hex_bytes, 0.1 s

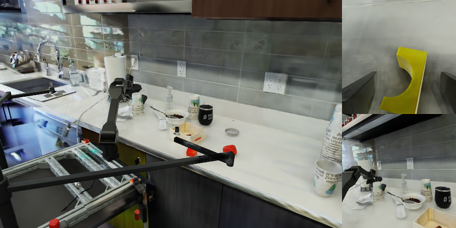R -230 590 1712, 34 67 66, 83 12 -55, 64. Camera 616, 0 38 93, 100 0 0

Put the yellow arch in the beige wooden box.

80080080080080080050E
